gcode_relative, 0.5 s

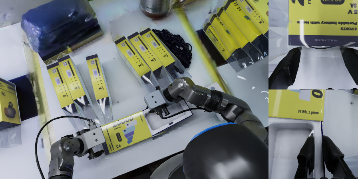R 221 10 36, -8 65 -75, 99 11 -2, 11. L 177 222 34, 2 -50 -87, -100 -4 0, 65. Camera 90 117 762, 29 -11 -95, -35 -94 0

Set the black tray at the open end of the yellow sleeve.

T1 G91 G1 X-4.9 Y0.8 Z-3.5 A3.3 B-0.1 C-4.9 S4.5
T2 G91 G1 X-0.2 Y0.9 Z-0.9 A0.0 B0.0 C0.0 S65.6
